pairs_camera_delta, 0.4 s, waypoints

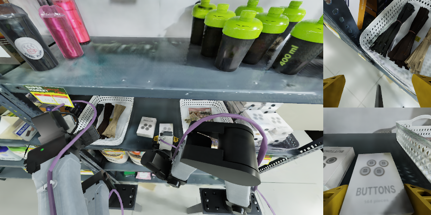R 22 155 614, 8 -54 84, 100 5 -6, 73. L -332 128 488, -41 11 90, 79 -45 42, 93. Camera 584, 0 -67 -74

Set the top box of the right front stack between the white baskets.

R: position x=-3 y=+3 z=+5 rotation rx=+2.6 ry=+1.7 rz=+1.7 grip=-35 | L: position x=+0 y=+0 z=+0 rotation rx=-0.1 ry=+0.1 rz=-0.1 grip=+1
